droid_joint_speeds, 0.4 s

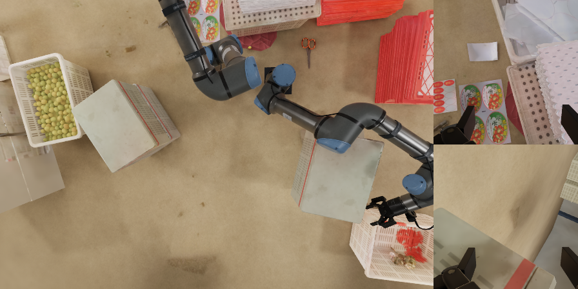R joints -214 -138 -44 -112 31 5, -600 -783 431, -72 50 -47, -57 -6 82, 87. L joints -68 -59 -98 -91 76 26, 382 246 646, 44 1 -90, 8 -100 3, 88. Camera -242 -56 1617, -15 8 -99, 21 -97 -11

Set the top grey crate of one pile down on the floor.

[0.00, 0.00, 0.00, 0.00, 0.00, 0.00, 0.00, -0.94, -0.23, 0.55, -0.30, 0.27, -0.62, 0.00]
